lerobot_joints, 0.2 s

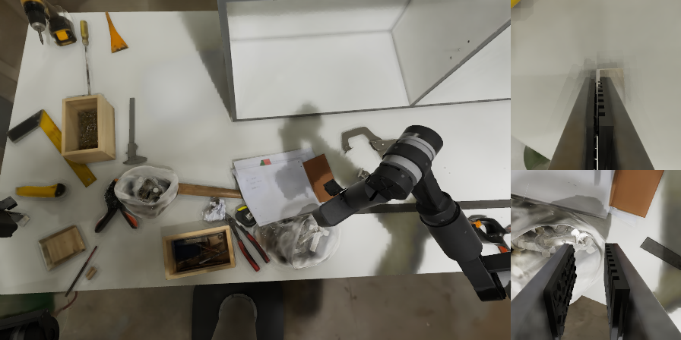R joints -41 67 50 -101 52 121 19, 464 -261 193, 0 -1 -100, 51 -86 1, 17. L joints -106 -83 79 -95 -4 113 52, 463 612 28, 0 0 -100, -66 -75 0, 1. Camera 381 -52 870, 25 -3 -97, -1 -100 3
{"right_j1.pos": -41.3, "right_j2.pos": 67.2, "right_j3.pos": 50.1, "right_j4.pos": -100.6, "right_j5.pos": 52.2, "right_j6.pos": 121.4, "right_j7.pos": 18.9, "right_grip.pos": 22, "left_j1.pos": -106.2, "left_j2.pos": -82.7, "left_j3.pos": 79.1, "left_j4.pos": -95.5, "left_j5.pos": -4.4, "left_j6.pos": 112.9, "left_j7.pos": 51.8, "left_grip.pos": 2}

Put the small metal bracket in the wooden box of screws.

{"right_j1.pos": -41.3, "right_j2.pos": 67.2, "right_j3.pos": 50.1, "right_j4.pos": -100.6, "right_j5.pos": 52.2, "right_j6.pos": 121.4, "right_j7.pos": 18.9, "right_grip.pos": 20, "left_j1.pos": -107.1, "left_j2.pos": -82.5, "left_j3.pos": 79.1, "left_j4.pos": -97.3, "left_j5.pos": -4.4, "left_j6.pos": 115.3, "left_j7.pos": 51.8, "left_grip.pos": 0}
